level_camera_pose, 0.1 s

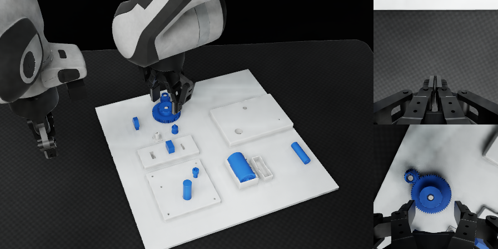R -42 643 695, -2 100 0, 77 2 -64, 50. L -237 590 516, 0 100 0, 36 0 -93, 1. Camera 700, 0 72 70, 100 0 0
R490661424498600500577502436050 L441648379500600500536500407001

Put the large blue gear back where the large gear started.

R490664426500600500578500437050 L441648379500600500536500407000
